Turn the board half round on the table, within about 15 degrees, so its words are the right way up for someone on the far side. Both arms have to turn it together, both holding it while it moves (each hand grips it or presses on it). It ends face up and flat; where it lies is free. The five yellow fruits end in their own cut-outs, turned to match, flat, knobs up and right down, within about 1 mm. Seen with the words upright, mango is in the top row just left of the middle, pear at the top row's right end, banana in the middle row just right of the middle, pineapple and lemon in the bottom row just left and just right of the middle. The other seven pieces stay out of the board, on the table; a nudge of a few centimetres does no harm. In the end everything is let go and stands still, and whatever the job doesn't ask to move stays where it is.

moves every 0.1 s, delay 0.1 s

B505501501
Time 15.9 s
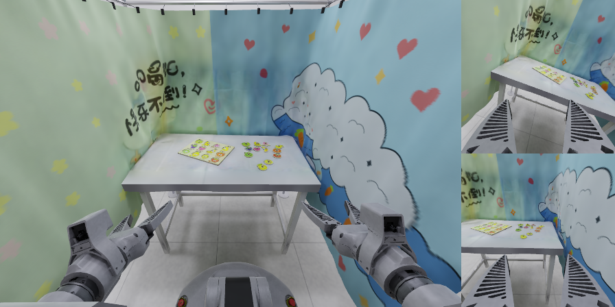C533 R572603333500535594600497501118e552562171 L441604329495534594595472515119e459561169 E500533

B510502501
B514503500
B518505500
B520505500
B521506500
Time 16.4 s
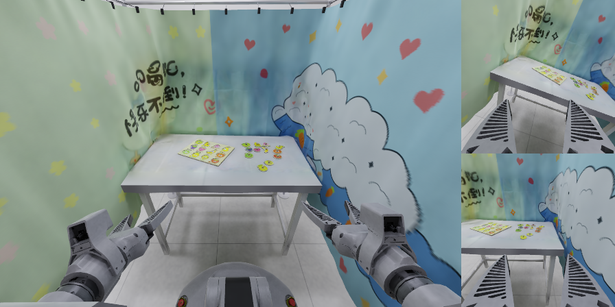C533 R571599338501535594600497500118e550558176 L439600335496534594595472515119e457557174 E500533

B521506500
B522506500
B522506500
B522506500
B521506500
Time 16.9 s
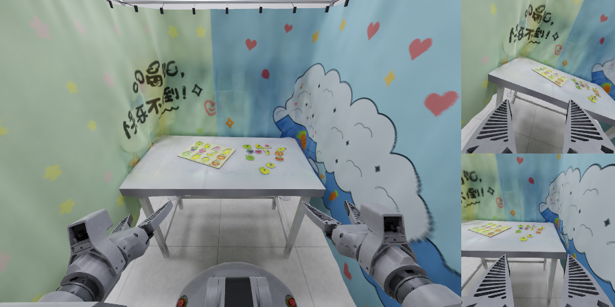C533 R572601340501535594600497500118e551560178 L440602337496534594595472515119e458559176 E500533

B521506500
B521506500
B521506500
B521506500
B521506500
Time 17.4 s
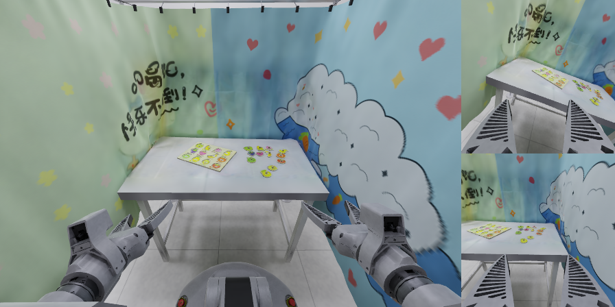C532 R571604338500535594600497501118e552563176 L439604334495534594595472516119e459562173 E500533

B521506500
B521506500
B522506500
B522506500
B522506500
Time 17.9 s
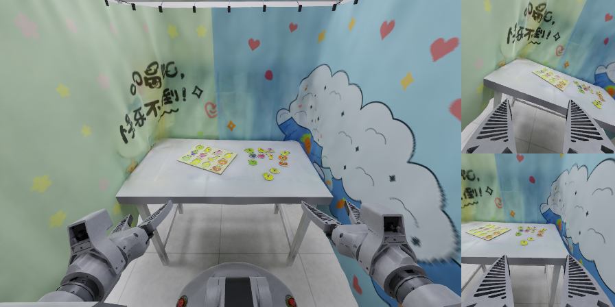C533 R571604336500535594600497501118e551563173 L439604332495534594595472515119e457562171 E500533

B522506500
B521506500
B521506500
B521506500
B521506500
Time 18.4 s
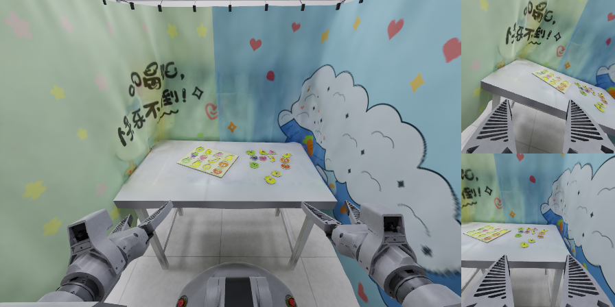C533 R576605337501535594600497500118e555564175 L445605335496534594595472514119e462563174 E500533

B521506500
B521506500
B521506500
B521506500
B522506500
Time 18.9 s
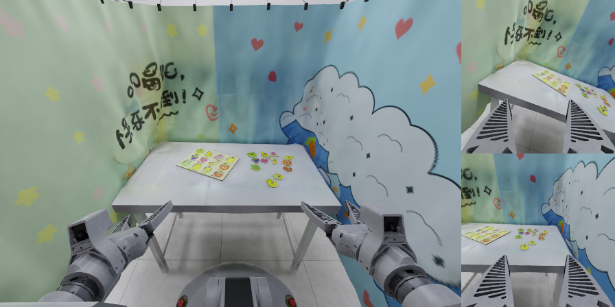C533 R573605338501535594600497500118e553564176 L441605335496534594595472515119e459562174 E500533

B522506500
B522506500
B522506500
B521506500
B521506500
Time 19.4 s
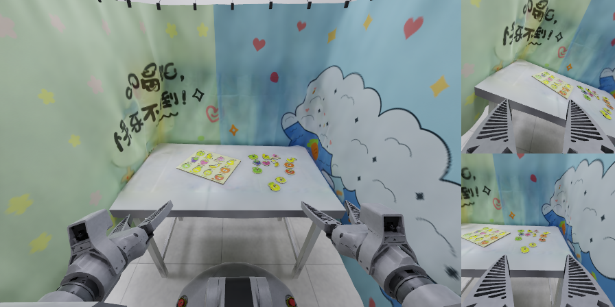C533 R570603336501535594600497500118e549562174 L439604334496534594595472514119e456561173 E500533

B521506500
B521506500
B521506500
B521506500
B521506500
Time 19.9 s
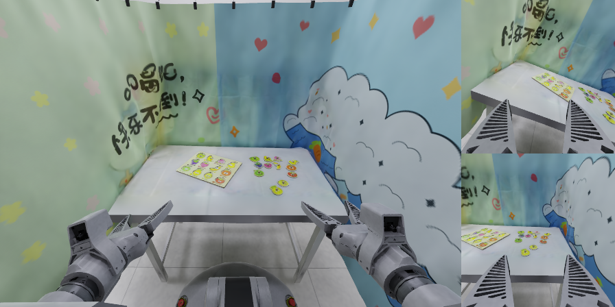C533 R570606335501535594600497500118e550565173 L439606332495534594595472515119e457564171 E500533

B521507500
B521507500
B522506500
B522506500
B522506500
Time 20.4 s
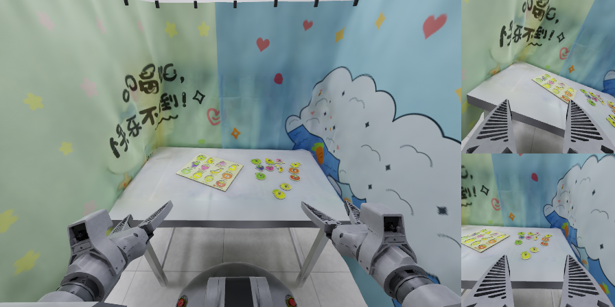C533 R574602336500535594600497501118e554562174 L442603333495534594595472515119e461560172 E500533

B522506500
B521506500
B521506500
B521506500
B521506500
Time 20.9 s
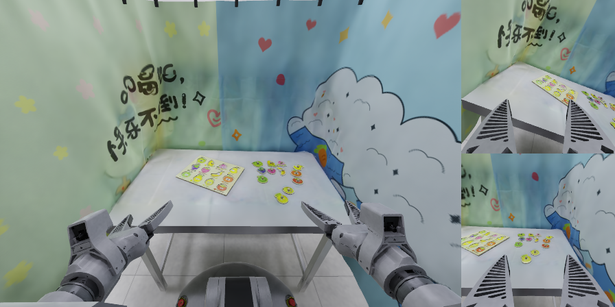C533 R569607336499535594600497502118e552566173 L438607330494534594594472517119e459565170 E500533

B521506500
B521506500
B521506500
B522506500
B522506500
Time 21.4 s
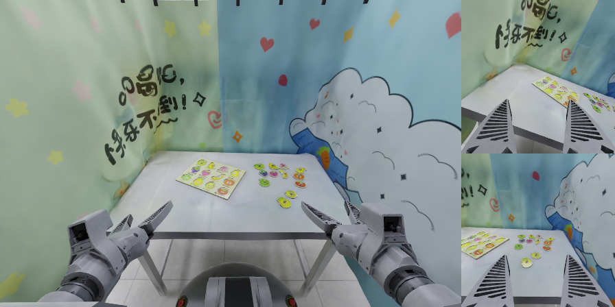C533 R572604336501535594600497500118e552564173 L441605333496534594595472515119e459562172 E500533

B522506500
B522506500
B521506500
B521506500
B521506500
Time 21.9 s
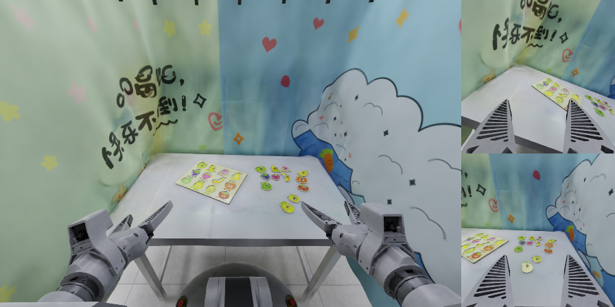C533 R570603337501535594600497500118e550562174 L439604334496534594595472515119e457561173 E500533

B521506500
B521506500
B521506500
B521506500
B521506500
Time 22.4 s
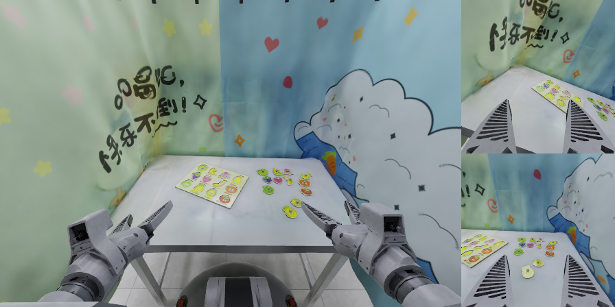C533 R570604336501535594600497500118e548563174 L438604334496534594595472514119e455561173 E500533

B521506500
B522506500
B522506500
B522506500
B522506500
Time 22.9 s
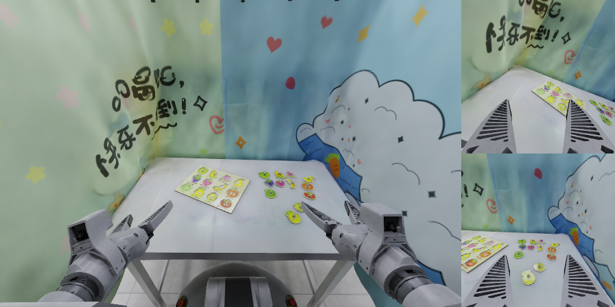C533 R570604334502535594600497499118e548564172 L439605333496534594595472514119e455562171 E500533

B521506500
B521506500
B521506500
B521506500
B521506500
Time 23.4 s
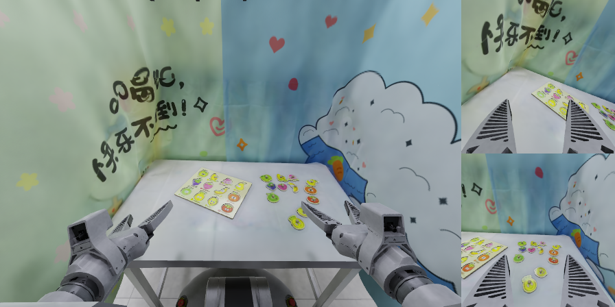C533 R569605335502535594600497498118e546564173 L438605334497534594595472513119e452563173 E500533

B521506500
B521506500
B522506500
B522506500
B522507500
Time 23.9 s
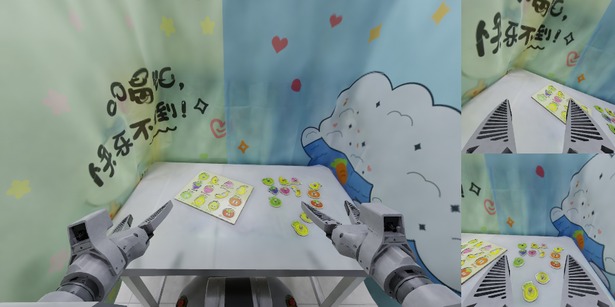C533 R568607336500535594600497501118e549566173 L437607332495534594595472515119e456565171 E500533

B522507500
B521506500
B521506500
B521506500
B521506500
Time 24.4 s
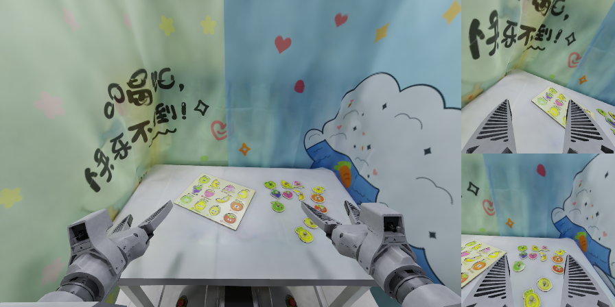C533 R568605337500535594600497501118e548565174 L437606333495534594595472515119e455563172 E500533

B521506500
B521506500
B521506500
B522506500
B522506500
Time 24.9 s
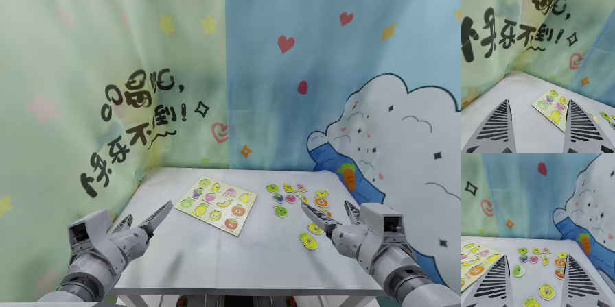C532 R571603337500535594600497501118e551562175 L439603334495534594595472515119e458561173 E500533

B522506500
B522506500
B521506500
B521506500
B521506500
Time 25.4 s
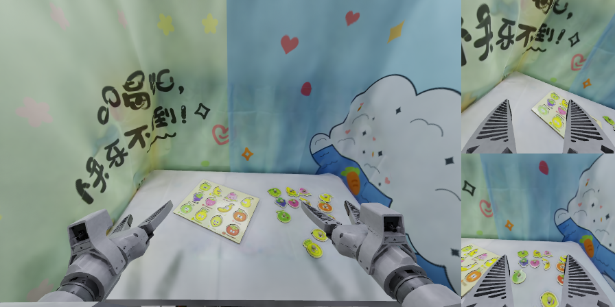C532 R572598336500535594600497501118e552557173 L440598332495534594595472515119e459555171 E500533

B521506500
B521506500
B521506500
B521506500
B521506500
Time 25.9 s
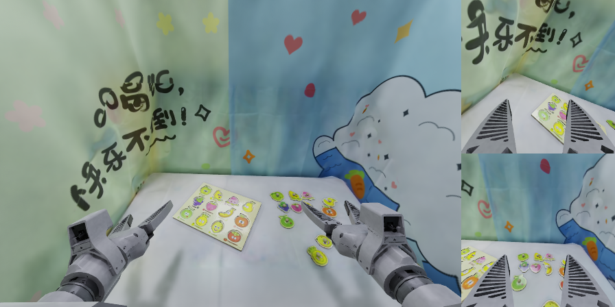C532 R571604339500535594600497501118e551564176 L439605335495534594595472516119e458562174 E500533

B522506500
B522506500
B522506500
B521506500
B516505500
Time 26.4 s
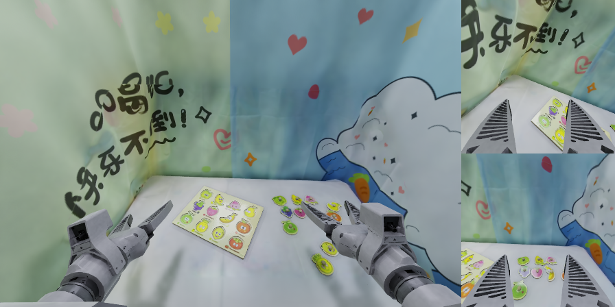C533 R571604336501535594600497500118e550563173 L439604333496534594595472515119e457562172 E500533

B511504500
B507503500
hold
hold
hold
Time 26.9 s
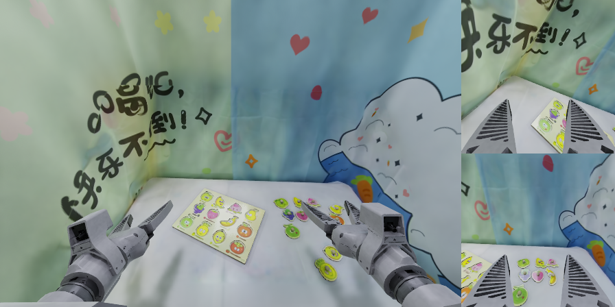C533 R571604336500535594600497501118e552564174 L439605332495534594595472516119e458563171 E500533

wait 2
R499500503499498499500 L503503504500501501500
R499501506498496497500 L506506509
R497500514497491494481 L512511518500504502482e469526513
R495500519495488491481 L516515525499506503482e460534520
R496497515497492494492 L513510518500505503493
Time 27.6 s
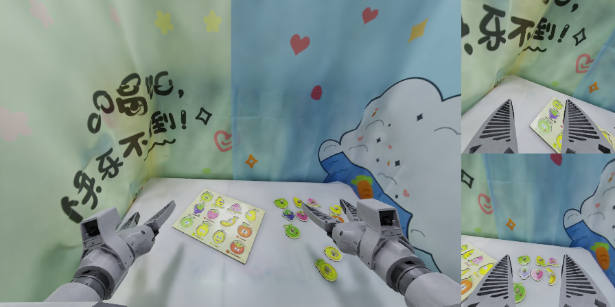C533 R571607339495540591599491510103e558572179 L442609336497535594596474513104e453568174 E500533

R494495517498490494487 L513509518500505502487
R493500519495487491486 L514514522500506503486
R491501523494485489476 L516516523500507504477e474525525
R490499524495484489485 L516515520500507504486e474520523
R491501523495484489477 L515515516499508504478
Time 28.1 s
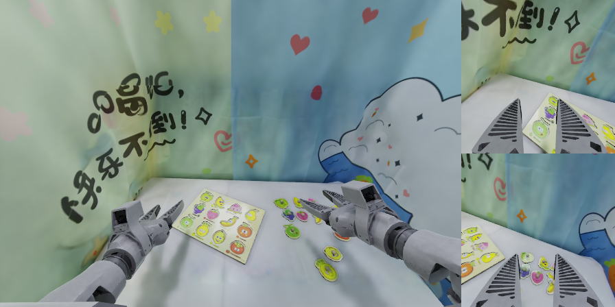C533 R567608349483550585593479531071e576589201 L447615349505536593598479503072e439580187 E500533

R492502522494485489486 L512515514499507504486
R492503521494485488477 L509514510500507504477
R492503521494485488486e557485562 L510513507500507504486
R488505519494484488477e552477559 L507511504500507504478
R491505519494485487486 L506509502500507504486
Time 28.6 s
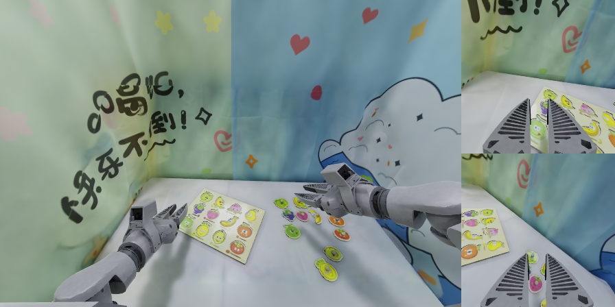C533 R562610359472564572576469557032e603590231 L453623354514538591598485491033e430584194 E500533

R489506517494485488479 L504508499500507504480
R490504518494485488488 L503508498500507504488
R488504518494485488487 L502508495500507505488
R489500520496485488500 L501507493500507505500
R489498521496485489500e517457552 L501507491498505499500
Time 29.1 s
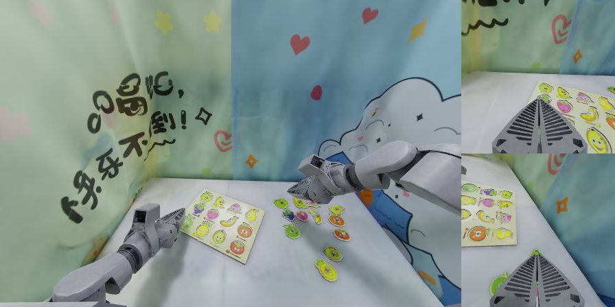C533 R554617365469579553551466579000e618575259 L455628353522540589598492479000e423583196 E500533

R488498521496485489500e509461553 L500507490496502494500
R490492525498486489500 L500508488495500492500
R487489528499486489500 L499508487494499491500
R481491525498485490500 L499507486493499490500
R477491524497485491500 L499506486494499490500
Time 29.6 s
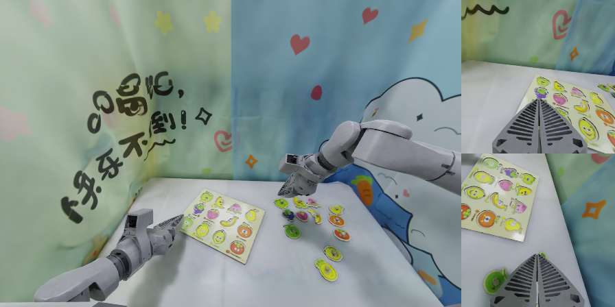C533 R548624369474591534521471593000e619561282 L454631347529544585595479478000e423581194 E500533

R475496520497485491500 L499503488494499491500
R473499518496484490500 L499505488493499491500
R472503514495484490500e471477545 L500503490494496489500
R471503514495484490500e469474543 L500501492495493488500
R473500514496485491500 L499501494495492488500
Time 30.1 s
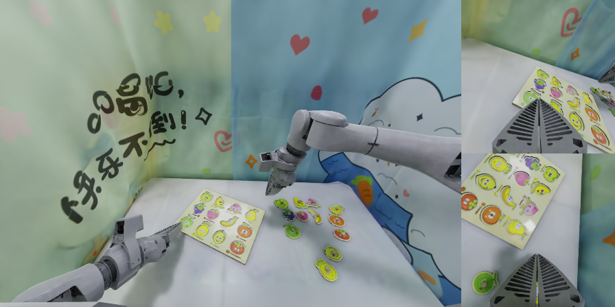C533 R537629375485597517491481598000e607554304 L453633342534547582591461485000e427582193 E500533

R475501511497487493500 L498500496495493490500
R479504506497489494500 L499500497496495492500
R483505503497491495500e478481519 L500499499497496494500
R486504502498493496500e482479517 L500499500498497495500
R488497508500495497500 L500498500499497496500
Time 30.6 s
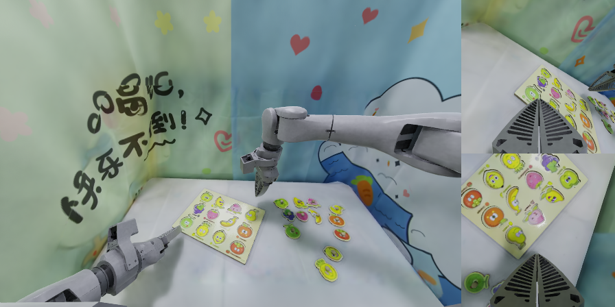C533 R528632378494600508472491595000e594547316 L453634340533548581585447497000e435584192 E500533

R490499505499495497500 L500499500499498496500
R492503499498496497500 L500500500499498497500
R493503499499496498500e491484508 L500500500499498498500e496498499
R494503500499496498500e492481508 L500500500499498497500e494497498
R493497506500497498500
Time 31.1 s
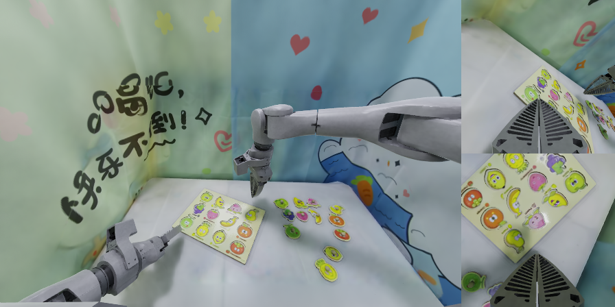C533 R524634378498600505465495594000e588542320 L453634340533548582582442501000e437585193 E500533

R493498504500497499500 L498500499499499499500
R496501498
R499501498e498492502
R500501498e499492502
R498498502
